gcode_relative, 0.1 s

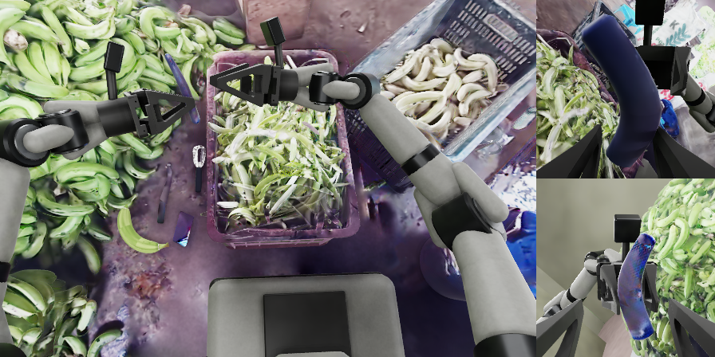R 509 177 548, -13 95 28, 59 30 -75, 67. L 478 238 532, 37 -90 -23, -54 -41 74, 40. Camera 177 114 1032, 31 -3 -95, -2 -100 3

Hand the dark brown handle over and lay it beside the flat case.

T1 G91 G1 X0.0 Y0.0 Z0.0 A0.0 B0.0 C0.0 S68.1
T2 G91 G1 X-1.6 Y5.9 Z-30.5 A3.6 B1.6 C0.2 S32.9
